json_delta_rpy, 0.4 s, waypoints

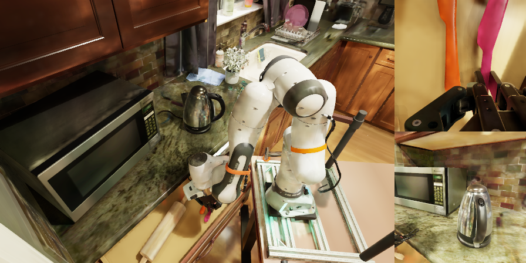R 327 79 -135, -18 3 -98, -93 33 18, 13. Camera 344 591 843, 6 -72 -69, -100 -9 0

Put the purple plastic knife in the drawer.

{"arm": {"position": {"x": -1.6, "y": 0.5, "z": -1.9}, "rotation": {"roll": -0.5, "pitch": 0.1, "yaw": 0.0}, "grip": 0.00}}
